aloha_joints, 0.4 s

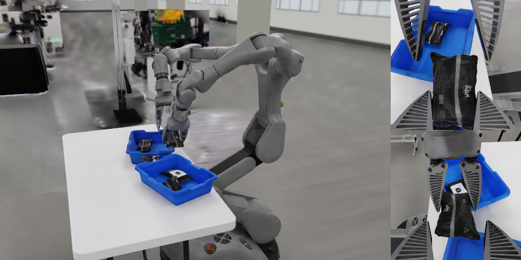R joints 4 -41 -84 -94 45 -46 57, 287 34 198, 1 56 -83, 100 -2 0, 98. L joints -42 37 153 -92 -73 0 -44, 286 97 148, 5 -52 -86, -100 1 -6, 81. Base. Camera 692 1706 808, -29 -89 -34, -95 31 0
[-0.736, 0.642, 2.674, -1.602, -1.277, 0.006, -0.769, 0.68, 0.063, -0.710, -1.459, -1.641, 0.779, -0.801, 0.992, 0.82, 0.000, 0.000, 0.000]

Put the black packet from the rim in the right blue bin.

[-0.736, 0.642, 2.674, -1.602, -1.277, 0.006, -0.769, 0.64, 0.003, -0.663, -1.473, -1.633, 0.756, -0.766, 0.919, 0.77, 0.000, 0.000, 0.000]
